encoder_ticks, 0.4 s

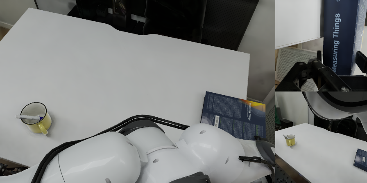R joints -45 79 -18 -66 108 117 -43, 560 -552 22, 87 13 -47, 47 3 88, 64. Camera 53 -264 931, 54 18 -82, 31 -95 0
1539,2946,1841,1299,3273,3380,1563,64

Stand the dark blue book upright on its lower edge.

1542,2824,1861,1175,3304,3352,1490,17
